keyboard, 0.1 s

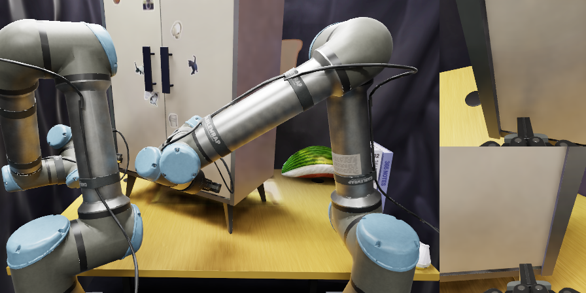R -10 399 891, 51 50 70, 81 0 -59, 0. L -393 398 1153, 31 50 80, 93 0 -36, 0. Camera 582, 0 28 96, 100 -1 0

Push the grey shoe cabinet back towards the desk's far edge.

L> d2 r1 w4 x1
